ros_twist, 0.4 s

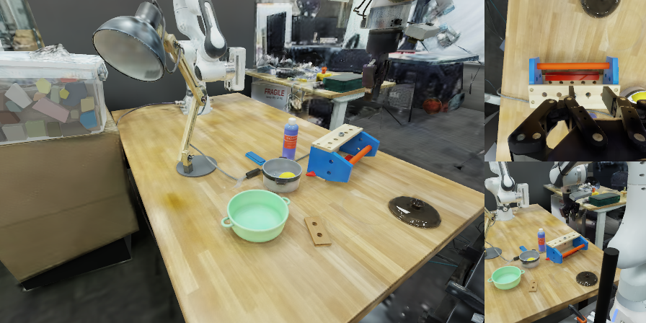R 550 -116 275, -4 -4 -100, -12 99 -3, 44. Camera 228 597 449, 69 -52 -50, -60 -80 0

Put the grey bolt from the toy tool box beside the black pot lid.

twist: {linear: {x: 0.074, y: -0.004, z: -0.082}, angular: {x: 0.05, y: -0.06, z: 0.11}}
gripper: {position: 0.044}
